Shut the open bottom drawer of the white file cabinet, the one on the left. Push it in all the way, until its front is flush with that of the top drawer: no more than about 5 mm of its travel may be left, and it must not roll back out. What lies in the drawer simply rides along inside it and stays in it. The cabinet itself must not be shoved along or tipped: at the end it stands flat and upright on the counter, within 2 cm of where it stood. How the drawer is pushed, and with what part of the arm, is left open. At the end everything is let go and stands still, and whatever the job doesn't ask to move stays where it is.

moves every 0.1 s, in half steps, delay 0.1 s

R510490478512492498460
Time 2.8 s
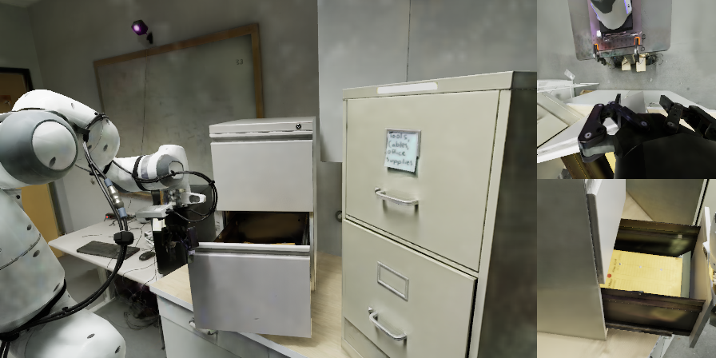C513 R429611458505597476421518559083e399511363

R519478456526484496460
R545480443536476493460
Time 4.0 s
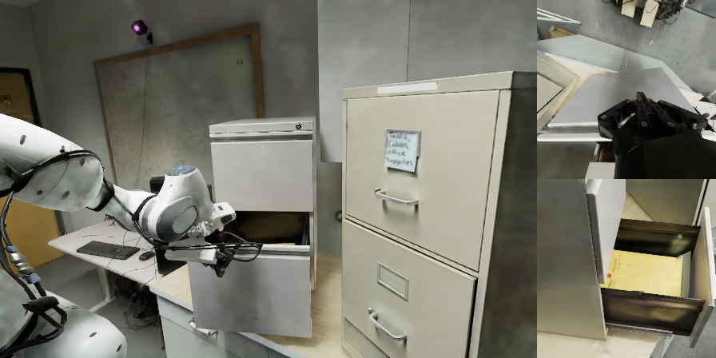C513 R461615450513593535405502531000e394517334

R525510560524480496500
R515506566514486498500
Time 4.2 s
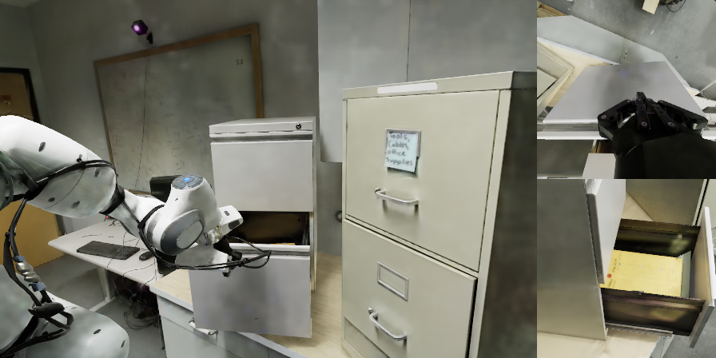C513 R464617453512589545403500526000e399516334

R513502572508492498500
R519498584504494498500
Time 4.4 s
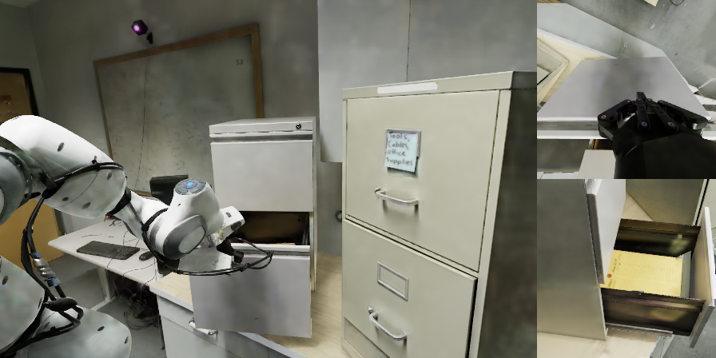C513 R464617457511587548403500523000e403515337

R526496598
R524494594
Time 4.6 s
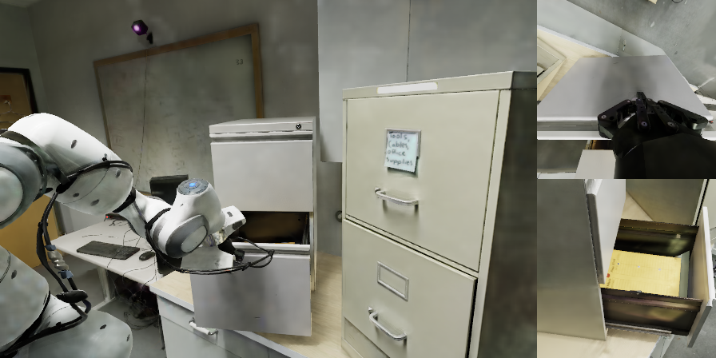C513 R465618461510587549402499522000e405514340

R526494608
R528494616
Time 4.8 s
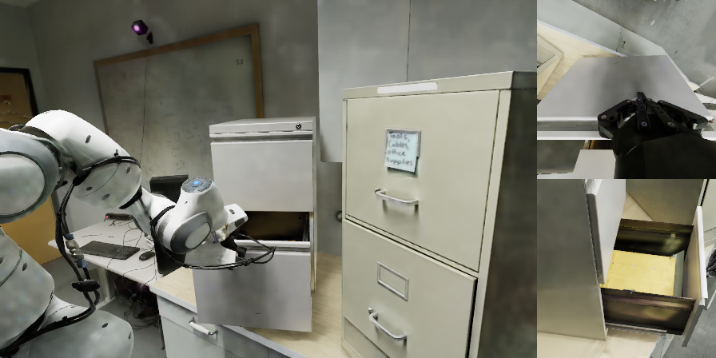C513 R466618466510587549402499522000e408513345

R528494616
R528494622
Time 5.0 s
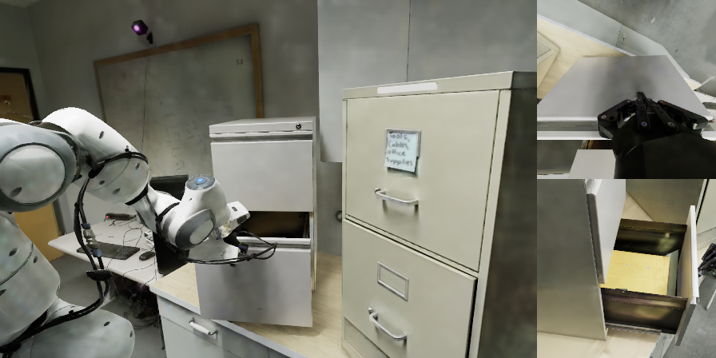C513 R467618471510587549402499522000e410512351

R528494628
R528494624
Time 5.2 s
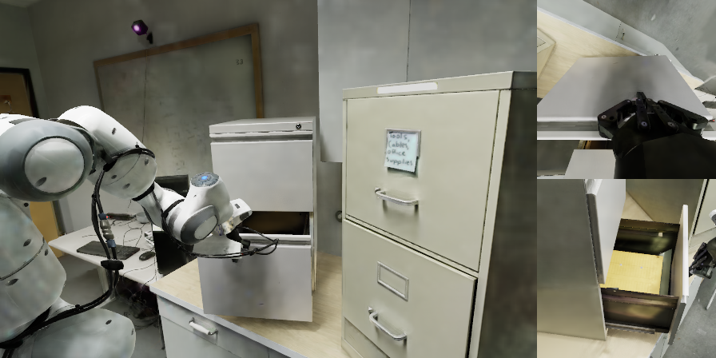C513 R468618477510587549402499522000e412511357

R528496628
R528496630
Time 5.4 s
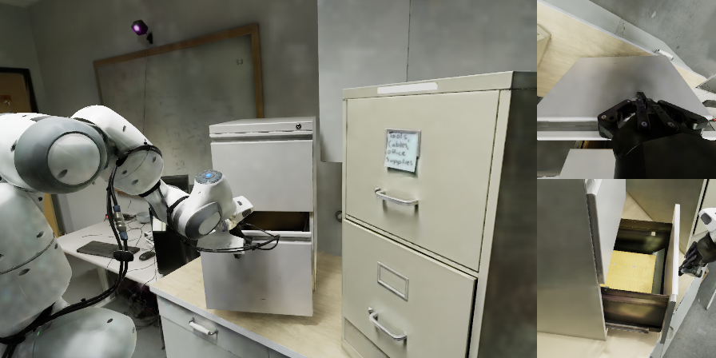C513 R469618484510587549402499522000e413511364

R528496624
R528496626
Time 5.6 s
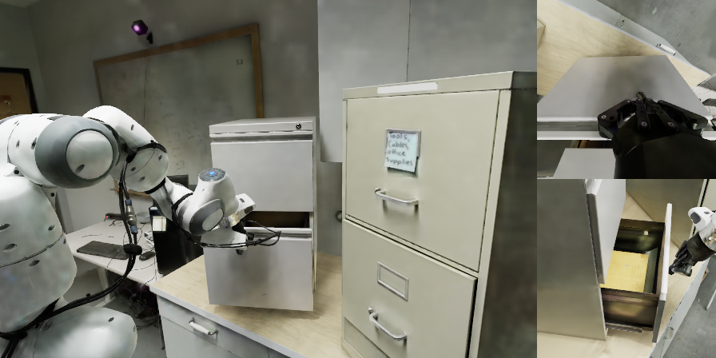C513 R470618491510587549402499522000e414511370

R528496628
R526496622
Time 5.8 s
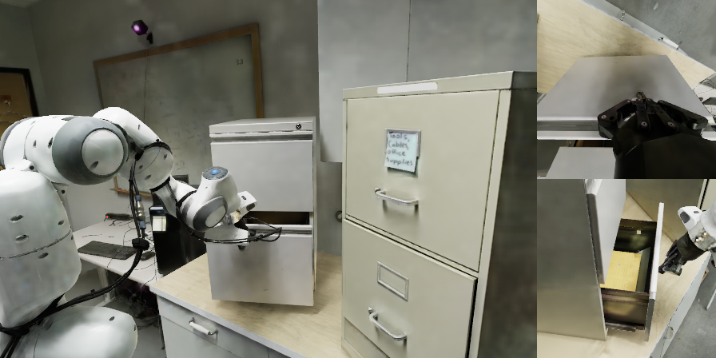C513 R471618498511586549402500522000e415512376

R526496626
R526496628
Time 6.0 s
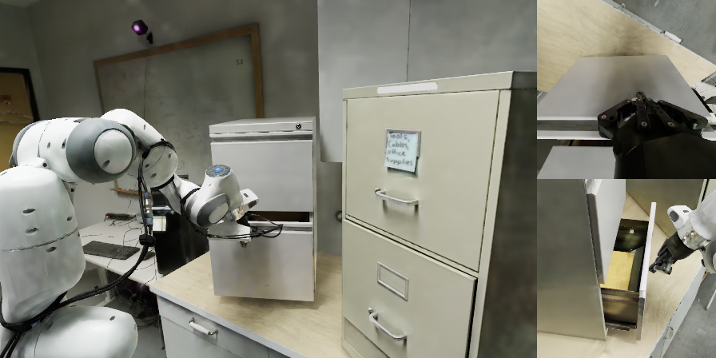C513 R473618504511586549402500522000e415514382

R526496622
R524496616
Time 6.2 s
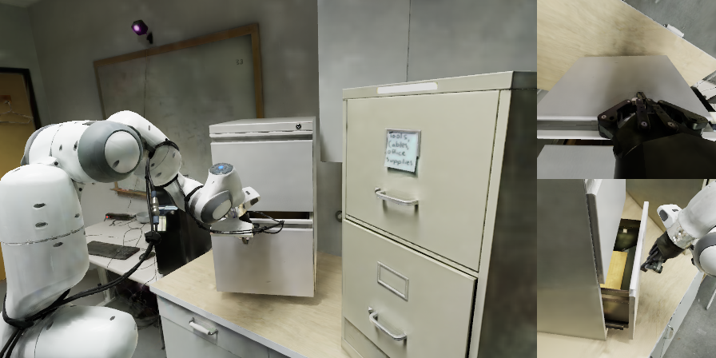C513 R474618512511587549402500521000e416516389

R522498604
R520498592
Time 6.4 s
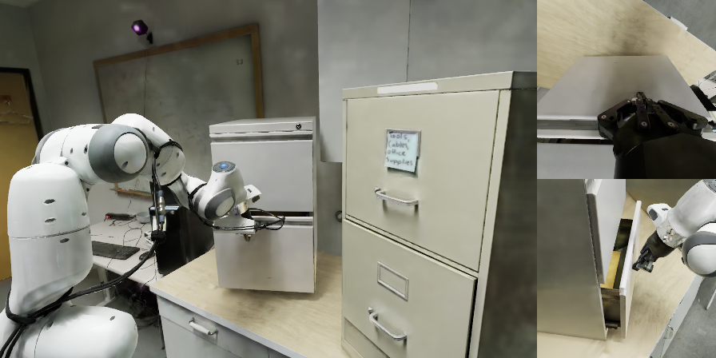C513 R475618517511587549402501521000e416517393

R515498578
R513498564
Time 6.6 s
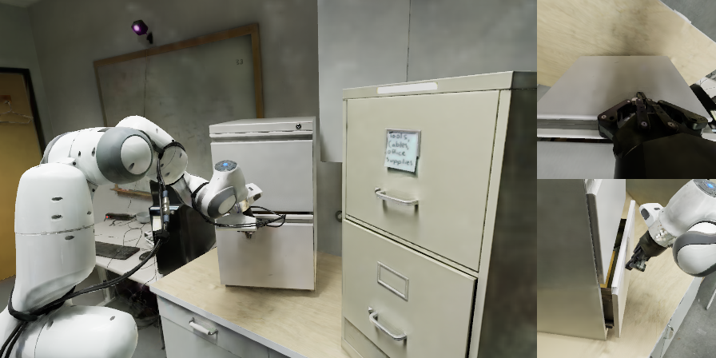C513 R476618522511586549402501520000e417519397

R511498556
R511498550
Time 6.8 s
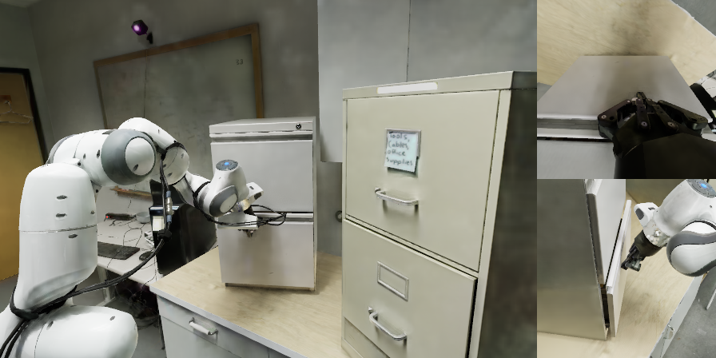C513 R476618525512586549402502520000e417520400

R509496546
R509496546
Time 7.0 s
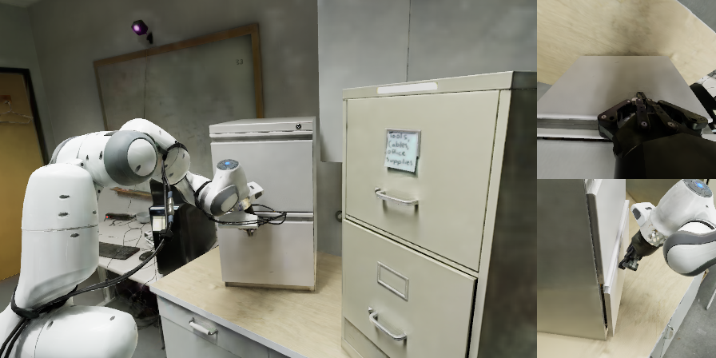C513 R477618526512586549402502520000e417521401

R509496546
R509496544
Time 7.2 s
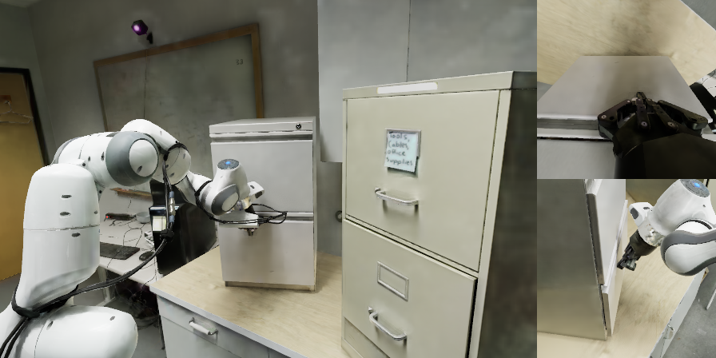C513 R477618528511587549402502520000e417521402

R509496538
R507496534
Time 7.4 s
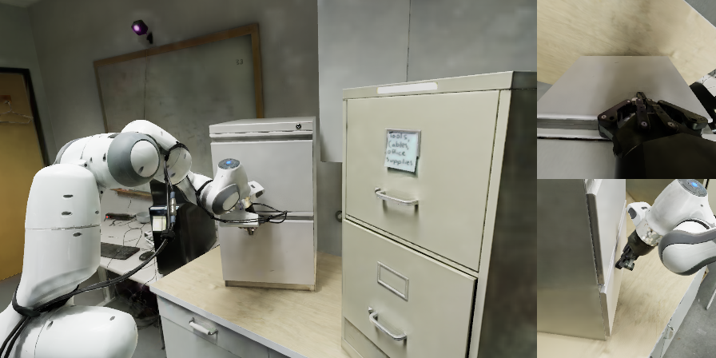C513 R477618529511587549402502520000e418522403

R507496530
R506496528
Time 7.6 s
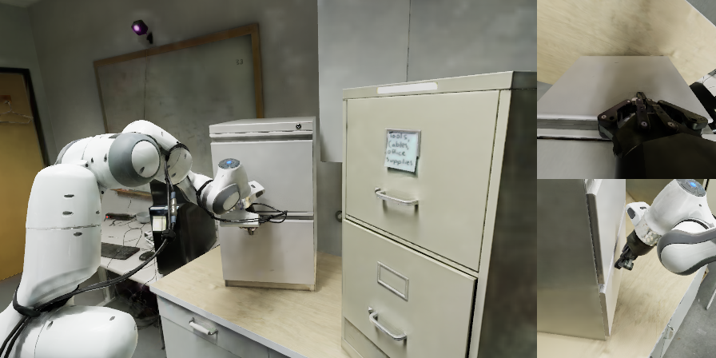C513 R477618529511587549402502520000e418522403

R506496528
R506496528
R506496528
R506496528
R500490500502504504540
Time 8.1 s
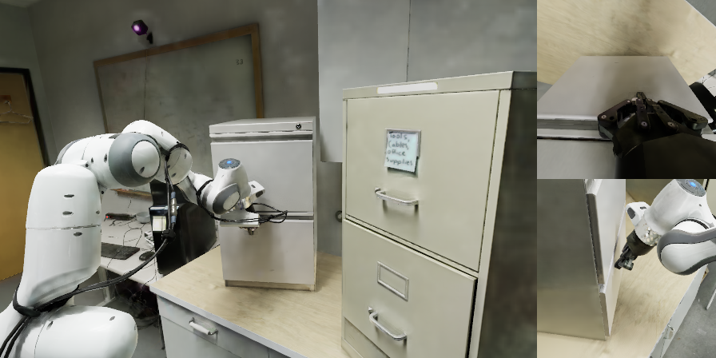C513 R477618529511587548402502520000e418522403

R495482470502504504540
R493480462502502504540
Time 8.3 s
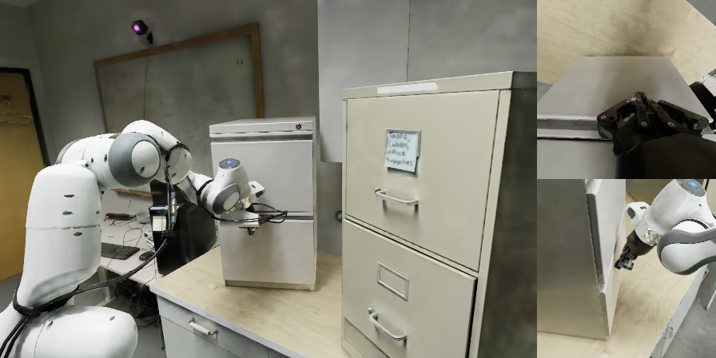C513 R477618529511587548402501520007e418522403

R487452432502502502540
R482426406502502502540
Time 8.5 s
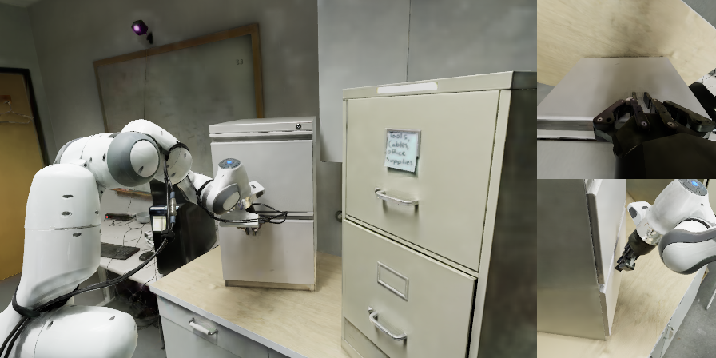C513 R477617527511587548402501521024e418521401

R482402400502500502540
R478390400500500502540
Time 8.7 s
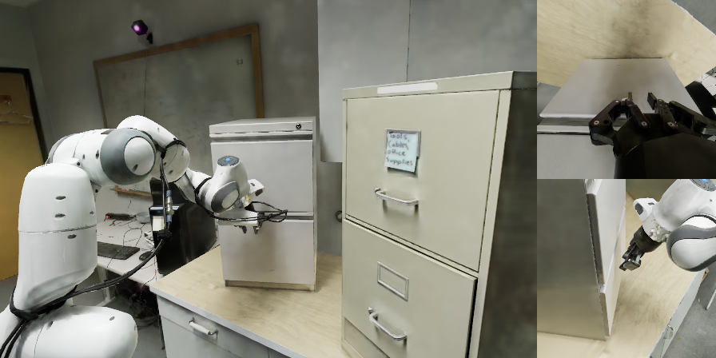C513 R477613523512586549402501521041e417519396

R477418422498500502538
R479452444498500502529
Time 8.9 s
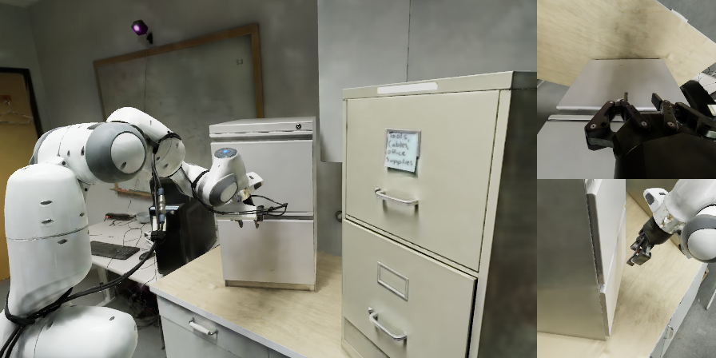C513 R477605518512586550402501521059e416516389

R483484464498500502521
R490502476496500502512
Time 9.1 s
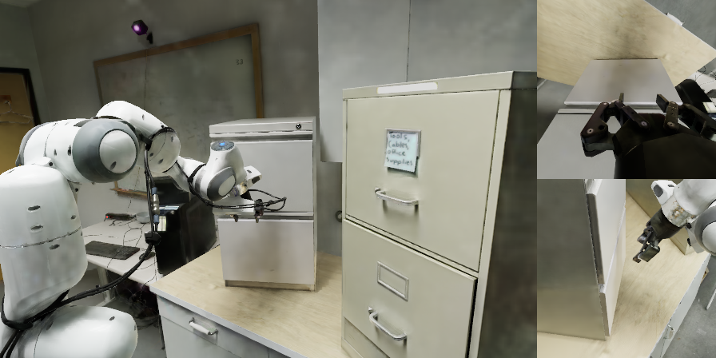C513 R476601514511586551402501521076e416514383

R494506484
R496500488
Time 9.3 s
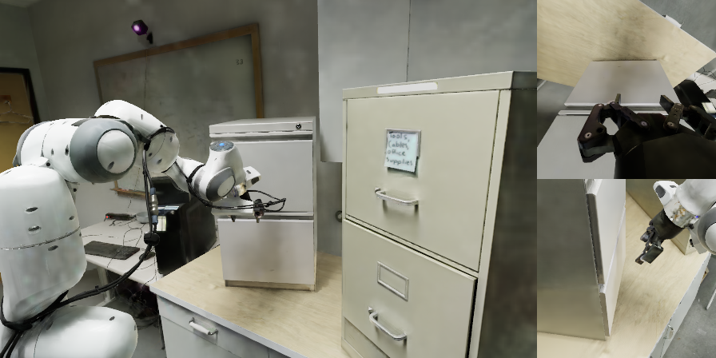C513 R475601513511586550402500521084e415514382

R496496490
R498494492
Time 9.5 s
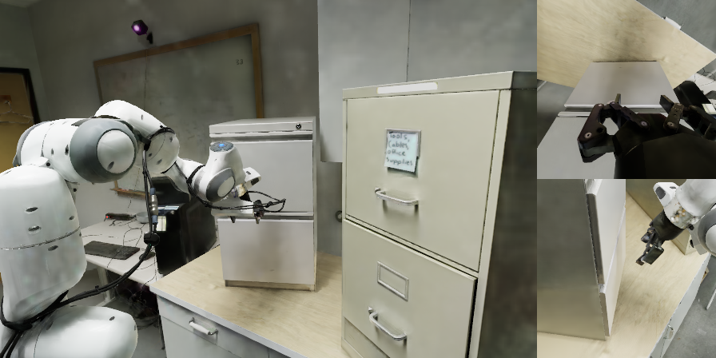C513 R475602513511586549402500521084e415514382

R498494494
R498496496
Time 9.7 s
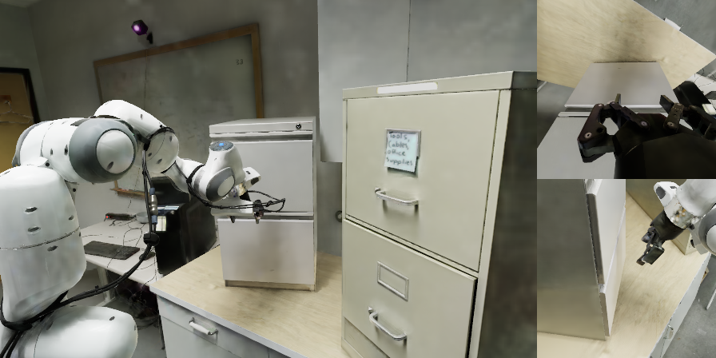C513 R475601512511587549402500521084e415513382

hold
hold
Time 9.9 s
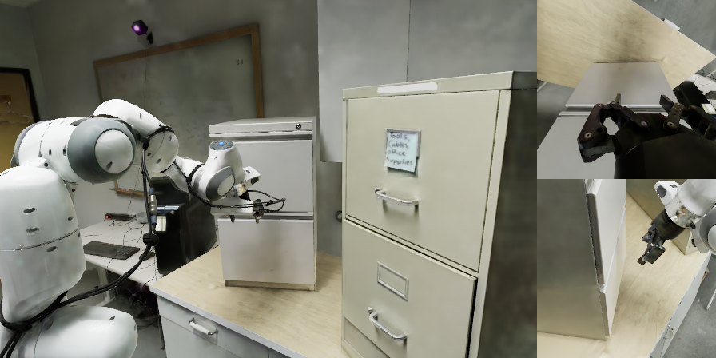C513 R475601512511587549402500521084e415513381

hold
hold
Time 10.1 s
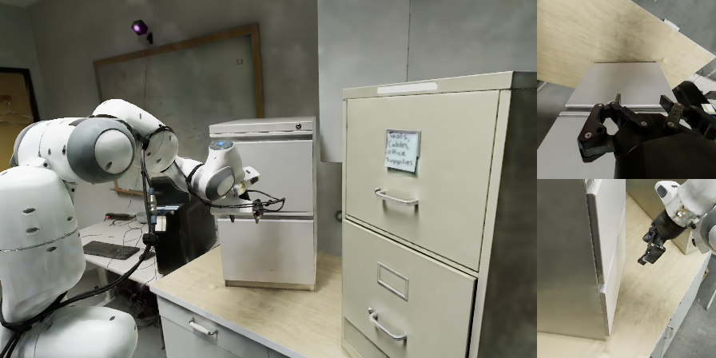C513 R474601512511587549402500521084e415513381

hold
hold
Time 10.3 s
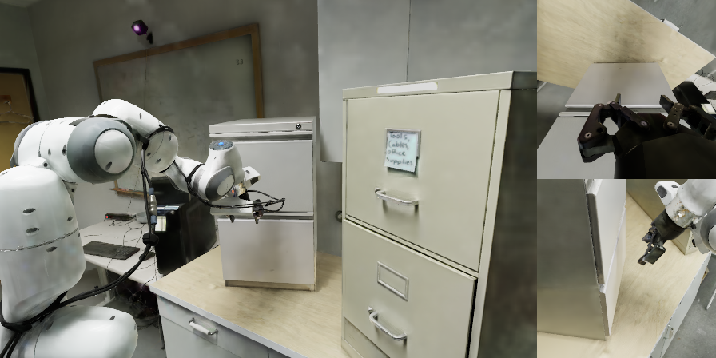C513 R474601512510587549402500521084e415513381

hold
hold
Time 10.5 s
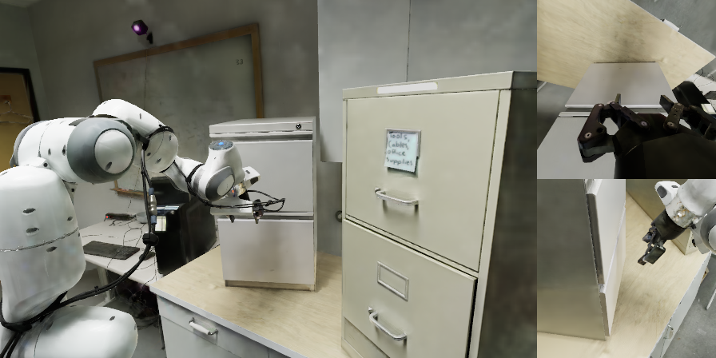C513 R474601512510587549402500521084e415513381

hold
hold
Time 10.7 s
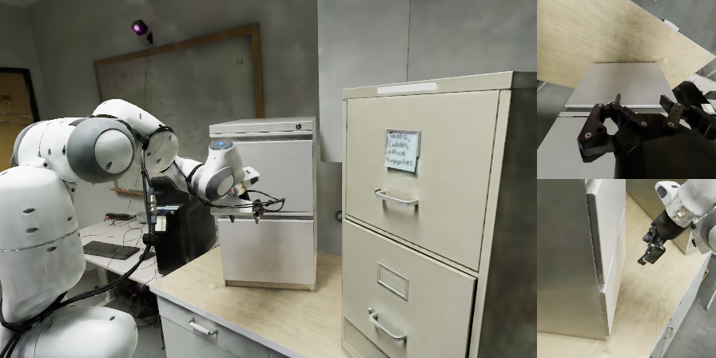C513 R474601512510587549402500521084e415513381

hold
hold
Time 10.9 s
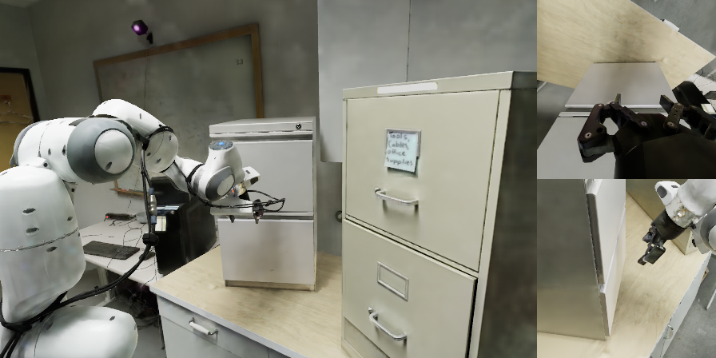C513 R474601512511587549402500521084e415513381

hold
hold
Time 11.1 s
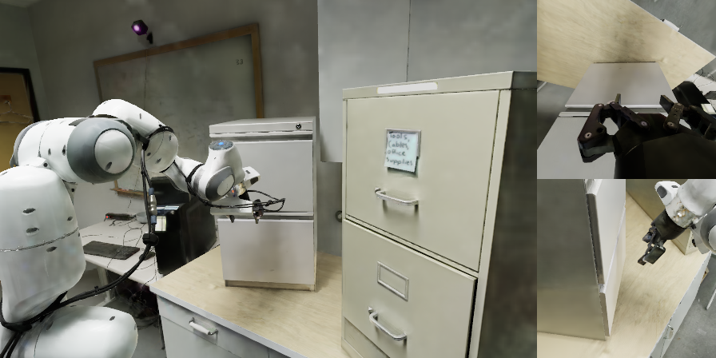C513 R474601512511587549402500521084e415513381

done
